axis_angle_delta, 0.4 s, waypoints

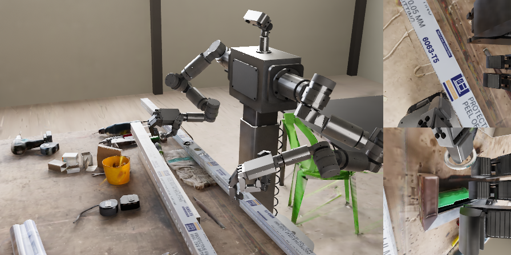R 390 -345 56, 31 -15 -94, -79 50 -34, 9, tips -62 -81 123, -60 -94 118, -35 -109 117, -6 -90 63. L 256 438 100, -29 -6 -96, 95 6 -29, 71, tips -58 72 136, -71 150 129, -51 180 130, -11 105 32. Camera 943 1678 861, -32 -88 -34, -94 34 0

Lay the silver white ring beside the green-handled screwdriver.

right position: 0.1 0.0 -0.2; rotation: 0.12 -0.39 -0.91 0.6; gripper: 0.9; thumb: 0.0 0.0 0.0; index: 0.0 0.0 0.0; middle: 0.0 0.0 0.0; ring: 0.0 0.0 0.0
left position: 0.0 0.0 0.0; gripper: 7.3; thumb: 0.0 0.1 0.0; index: 0.0 0.0 0.0; middle: 0.0 -0.1 0.0; ring: 0.0 0.0 0.1
